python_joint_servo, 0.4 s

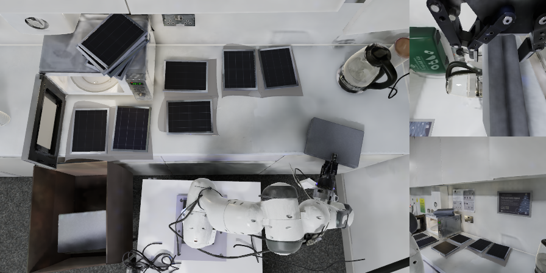R joints -96 39 9 -117 103 102 -67, 270 -600 25, 97 -26 0, 0 -1 -100, 67. Camera -14 3 1410, 25 -1 -97, 3 -100 2
arm.servo_j([-1.676, 0.676, 0.164, -2.039, 1.797, 1.778, -1.173])
arm.gripper.move(0.067)

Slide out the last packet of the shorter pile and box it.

arm.servo_j([-1.670, 0.689, 0.163, -2.027, 1.799, 1.779, -1.173])
arm.gripper.move(0.007)
